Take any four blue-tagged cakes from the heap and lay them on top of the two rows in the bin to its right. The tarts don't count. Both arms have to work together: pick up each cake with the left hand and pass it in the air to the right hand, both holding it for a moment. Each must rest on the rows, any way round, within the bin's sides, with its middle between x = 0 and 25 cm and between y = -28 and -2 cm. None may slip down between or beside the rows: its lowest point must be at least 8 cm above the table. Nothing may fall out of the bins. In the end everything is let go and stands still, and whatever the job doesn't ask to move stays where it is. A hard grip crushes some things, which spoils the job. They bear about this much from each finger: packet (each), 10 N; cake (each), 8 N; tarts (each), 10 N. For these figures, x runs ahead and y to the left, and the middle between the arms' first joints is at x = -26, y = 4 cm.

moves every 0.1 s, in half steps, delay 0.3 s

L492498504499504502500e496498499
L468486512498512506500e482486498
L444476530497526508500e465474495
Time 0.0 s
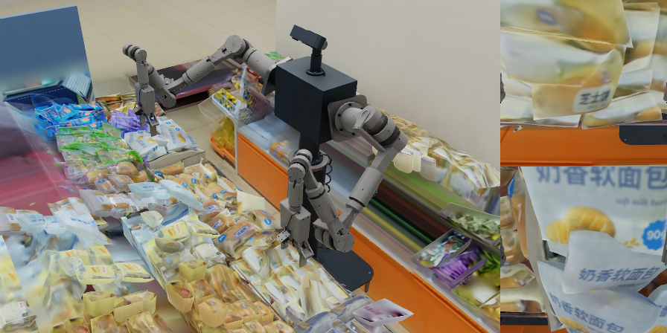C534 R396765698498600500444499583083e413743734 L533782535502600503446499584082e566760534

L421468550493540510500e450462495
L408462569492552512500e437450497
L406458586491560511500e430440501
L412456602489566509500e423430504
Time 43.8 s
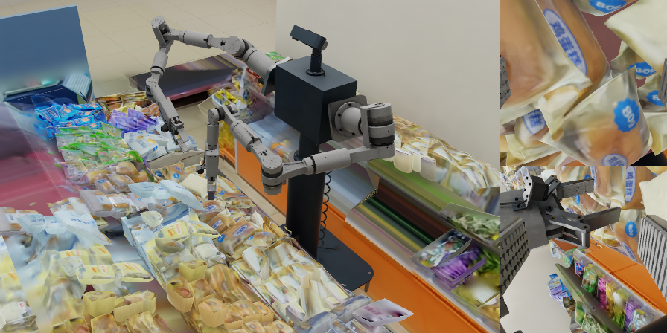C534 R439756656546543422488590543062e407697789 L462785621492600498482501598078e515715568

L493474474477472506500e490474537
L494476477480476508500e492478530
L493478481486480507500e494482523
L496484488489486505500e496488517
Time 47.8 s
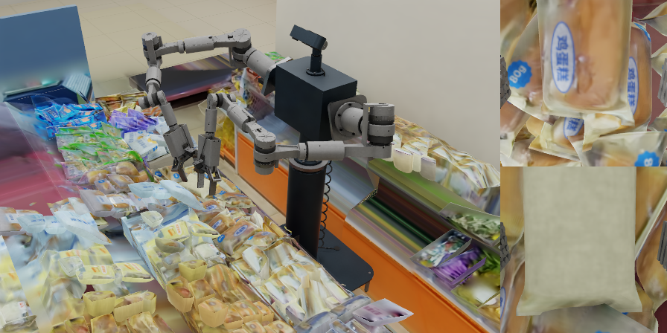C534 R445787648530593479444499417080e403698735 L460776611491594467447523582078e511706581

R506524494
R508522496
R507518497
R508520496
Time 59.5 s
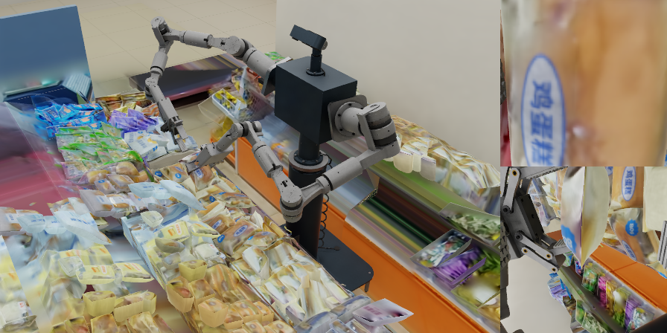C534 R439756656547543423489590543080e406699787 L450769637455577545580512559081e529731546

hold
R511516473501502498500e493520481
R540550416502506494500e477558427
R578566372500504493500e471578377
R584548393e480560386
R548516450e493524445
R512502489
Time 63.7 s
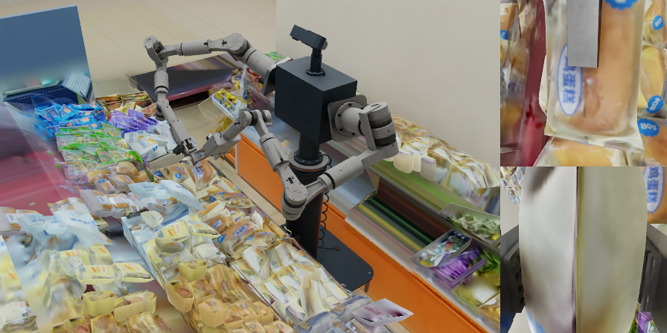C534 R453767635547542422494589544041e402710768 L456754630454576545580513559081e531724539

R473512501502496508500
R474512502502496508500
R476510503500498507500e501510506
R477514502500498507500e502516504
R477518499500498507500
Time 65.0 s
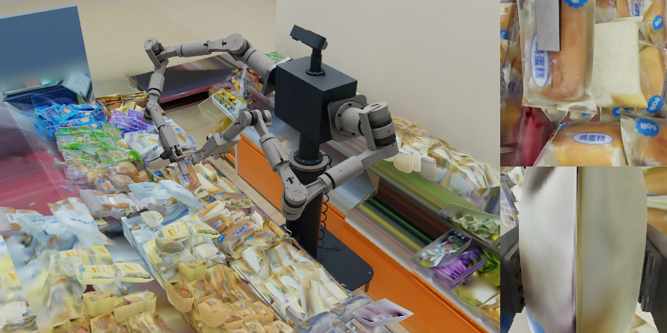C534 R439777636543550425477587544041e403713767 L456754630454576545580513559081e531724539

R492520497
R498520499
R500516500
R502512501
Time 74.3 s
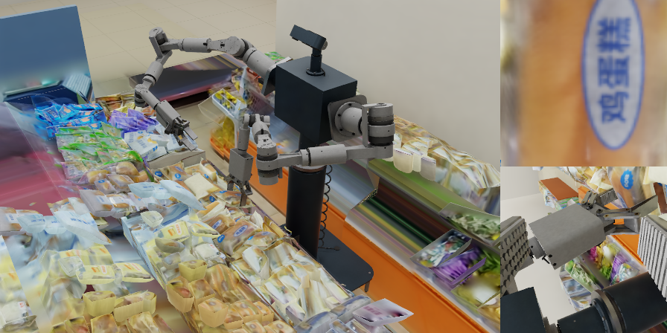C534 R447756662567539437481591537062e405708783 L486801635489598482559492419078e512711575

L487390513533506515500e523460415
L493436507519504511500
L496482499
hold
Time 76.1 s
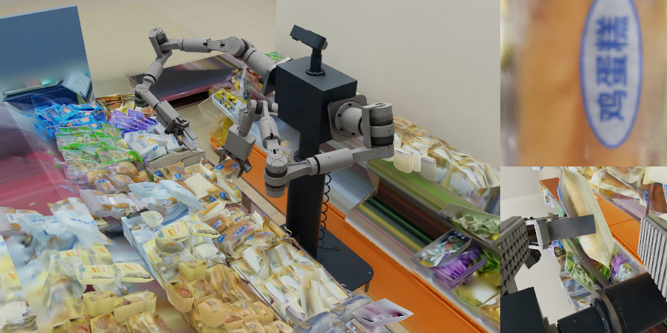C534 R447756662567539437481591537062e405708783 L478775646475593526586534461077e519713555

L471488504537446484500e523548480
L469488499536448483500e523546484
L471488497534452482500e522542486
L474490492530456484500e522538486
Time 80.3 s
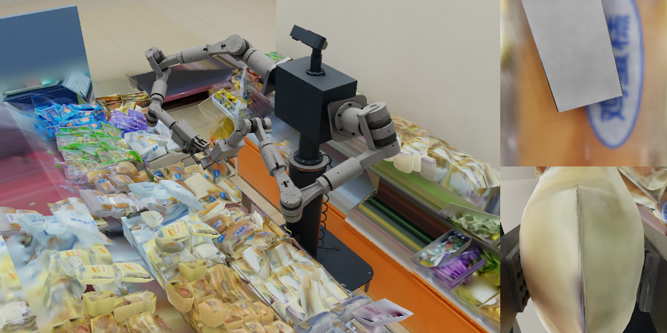C534 R466766644571539441473592529040e404723764 L464769646463578550583504556079e529733547

L503480495
L503480495
L504478493
L504478493
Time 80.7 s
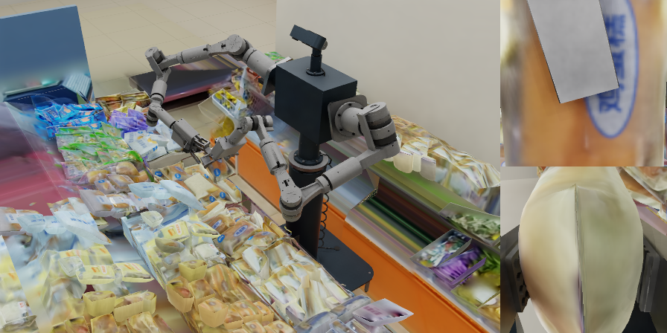C534 R466765643571538441474592528040e404723764 L465766644463579550583504556079e529731546

R499504502 L517458478
L529444460
L516460472
L501488491
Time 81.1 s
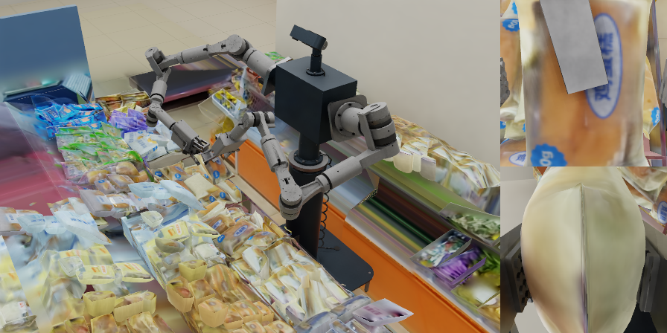C534 R466767644571540441473592529040e404723764 L468760642463578550583503556079e529728544

L498500499
hold
R503508509502500501500
R505516518505502503500
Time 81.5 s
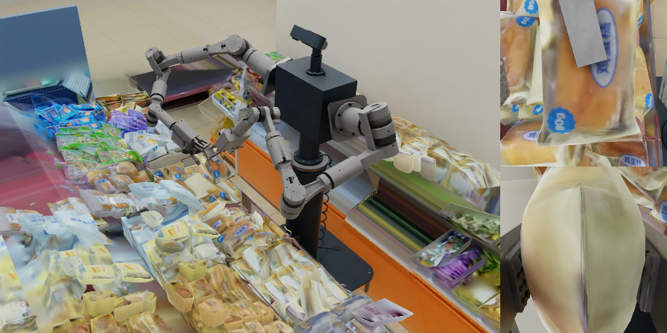C534 R466767644571540441473592529040e404722765 L469754638462578550582504557079e530725541

R506520521506502502500
R506520521506502502500
R506520521505502503500
R504514515
R504516512504502501500
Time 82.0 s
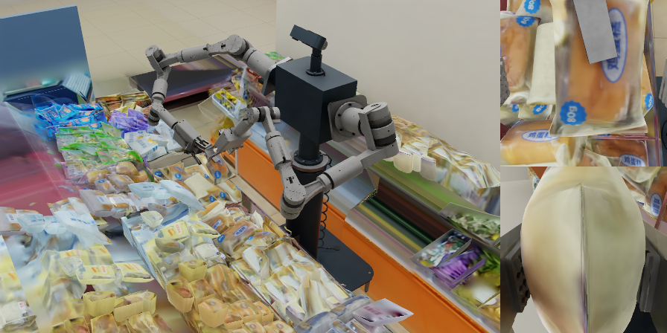C534 R467771648569543442472590533040e404721767 L469754638462578550582504557079e530725541

R506520513
R508522517506502502500
R508524517506502502500
R507522514505500503500
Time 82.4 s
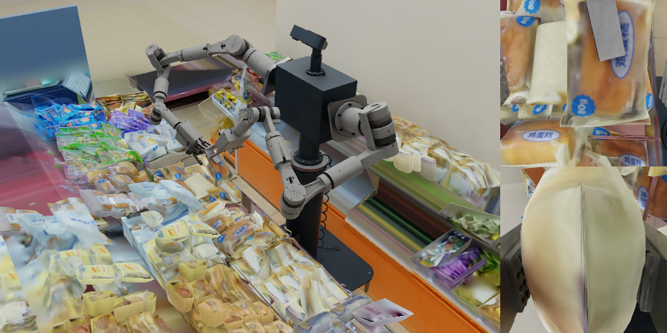C534 R468774651568545442471589536040e404720769 L469754638462578550582504557079e530725541

R507524514505502503500
R508522513506502502500
R508524513506502502500
R508526510505502503500
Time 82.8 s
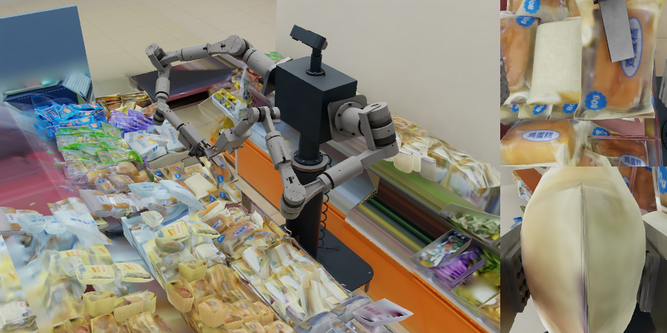C534 R469779654566549443470587540040e404720770 L469754638462578550582504557079e530725541

R508524510506502502500
R506516509
R502516504
R500520500
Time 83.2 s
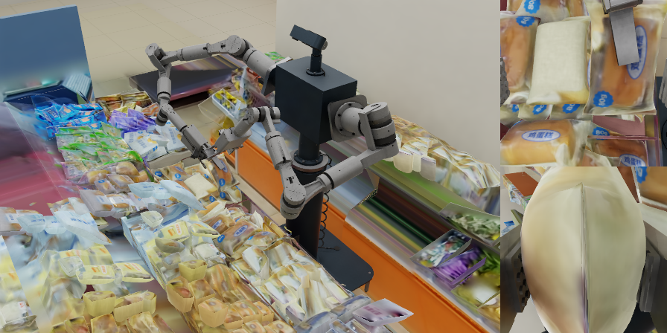C534 R471785657564553444469584544040e405720771 L469754638462578550582504557079e530725541

R500518500
R502512501
R502506501502500501523e498496496
R500502500502500501523e498492496
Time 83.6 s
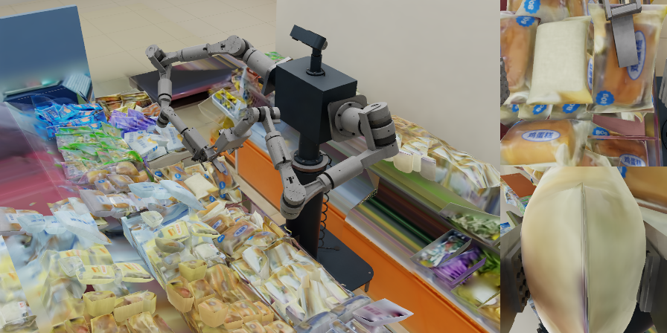C534 R471788657564553445469584545040e405721771 L469754638462578550582504557079e530725541

R498500499500500500518
R501500498500500500505
R501500498
hold
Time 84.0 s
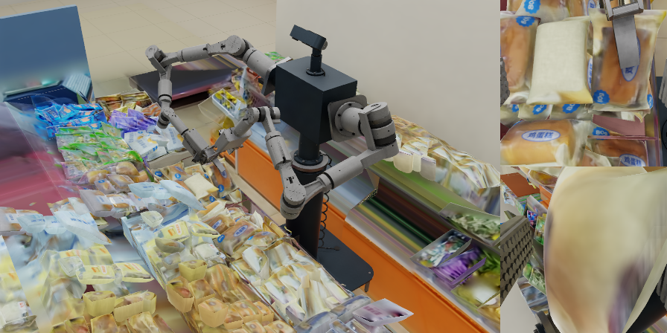C534 R471789657564553445469584545062e405721770 L469754638462578550582504556079e530725541

hold
R492498509
R485498519
R485500519
R485500519
R482498519
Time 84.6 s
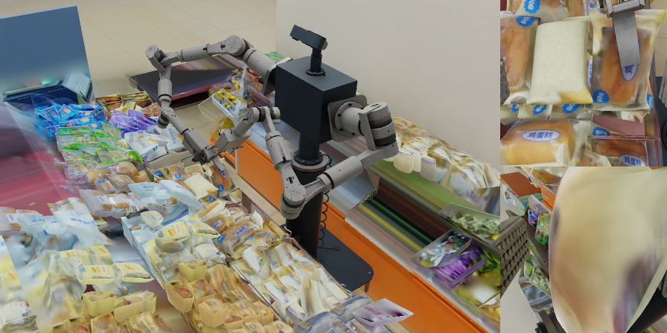C534 R470788659564553445469584545062e405720772 L469754638462578550582504556079e530725541

R484500516
R484500516
R484498520
R485498519
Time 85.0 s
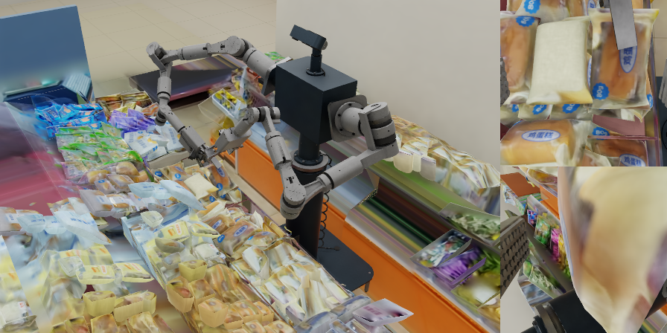C534 R467788662564553445469584545062e405719776 L469754638462578550582504556079e530725541

R484496516502502501500
R483492518
R483490522502500501500
R488494514
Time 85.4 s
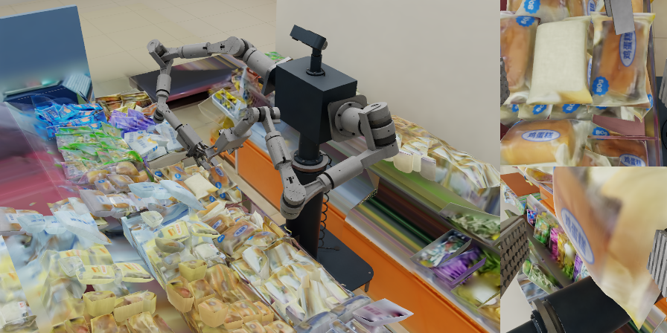C534 R464787666564554445469583546062e406716779 L469754638462578550582504556079e530725541

R484484516
R480472523
R474450524
R475432519
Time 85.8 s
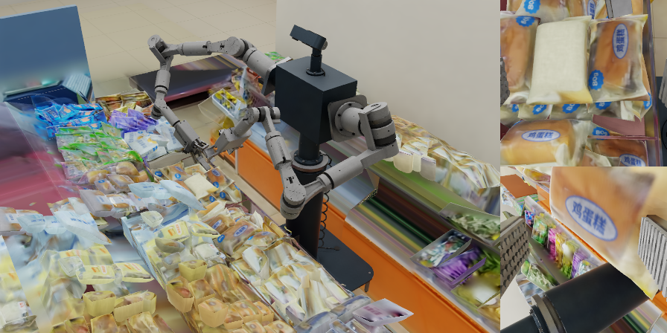C534 R461785670564554445469583546062e406712783 L469754638462578550582504556079e530725541

R474416507
R474408495
R477412484
R480420477
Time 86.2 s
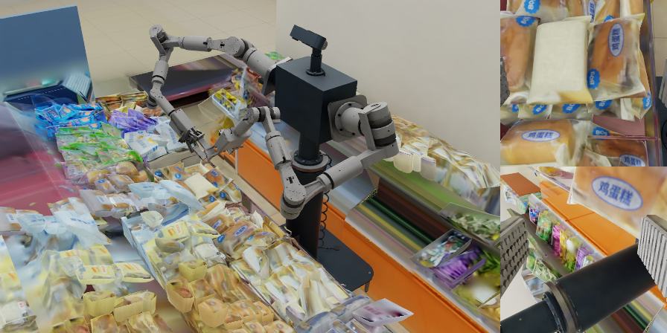C534 R456771673564554445469583547062e406703786 L469754638462578550582504556079e530725541

R488454485
R494486494
hold
hold
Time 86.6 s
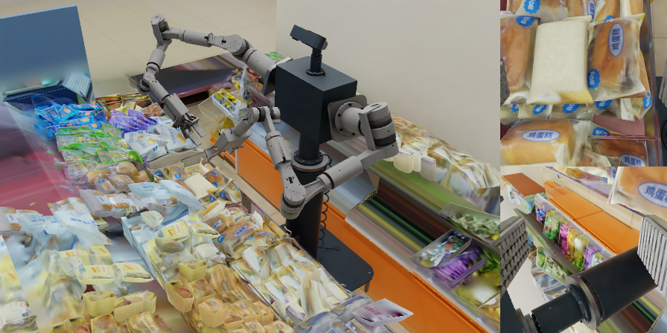C534 R452756670564554445469583546062e406695786 L469754638462578550582504556079e530725541

hold
hold
hold
hold
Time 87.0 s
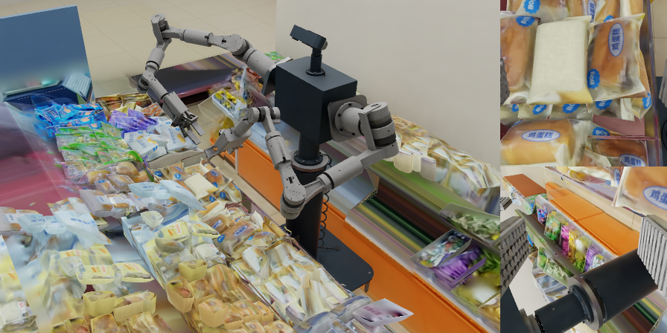C534 R452756670564554445469583546062e406694786 L469754638462578550582504556079e530725541

hold
hold
hold
hold
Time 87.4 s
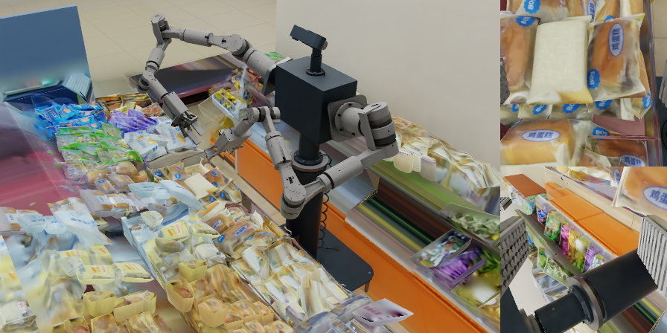C534 R452756670564554445469583546062e406694786 L469754638462578550582504556079e530725541

hold
hold
hold
hold
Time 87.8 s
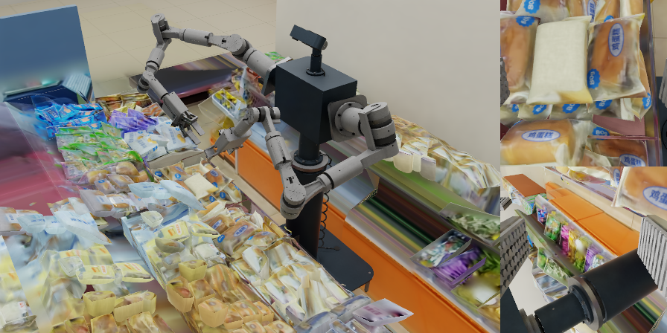C534 R452756670564554445469583546062e406694786 L469754638462578550582504556079e530725541

done
